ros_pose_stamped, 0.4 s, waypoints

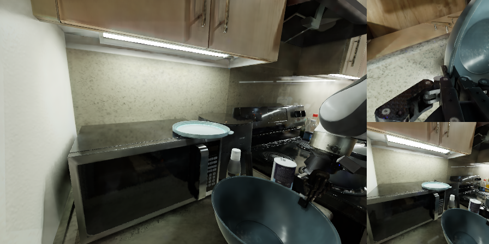R 359 -26 116, 4 24 -97, 24 94 25, 6. Camera 180 481 440, 87 -43 -22, -44 -90 3
pose: {position: {x: 0.3586, y: -0.0264, z: 0.1163}, orientation: {x: 0.121, y: 0.985, z: 0.124, w: 0.006}}
gripper: {position: 0.0059}

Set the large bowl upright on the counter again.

pose: {position: {x: 0.3542, y: -0.0237, z: 0.1114}, orientation: {x: 0.119, y: 0.984, z: 0.134, w: 0.018}}
gripper: {position: 0.0001}
